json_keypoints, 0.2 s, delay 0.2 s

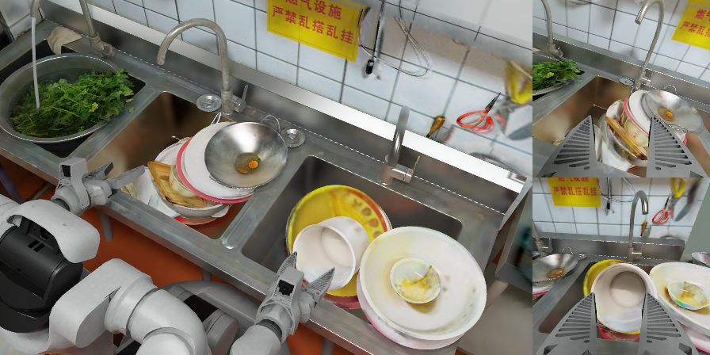R 359 -285 376, 91 4 -41, 6 -100 4, 85. L 375 297 351, 91 7 -40, 18 -95 26, 97. Camera -174 -462 1418, 53 30 -79, 50 -86 1
{"right": {"points": [249.6, -289.6, 425.0, 355.9, -232.6, 373.7, 362.1, -337.6, 378.0]}, "left": {"points": [265.7, 289.1, 398.9, 386.1, 241.6, 366.1, 364.6, 352.7, 335.7]}}

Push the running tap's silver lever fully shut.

{"right": {"points": [275.4, -384.4, 449.8, 368.6, -346.0, 378.4, 381.0, -402.4, 388.2]}, "left": {"points": [349.2, 350.5, 405.9, 466.8, 345.9, 365.1, 446.8, 409.0, 355.2]}}
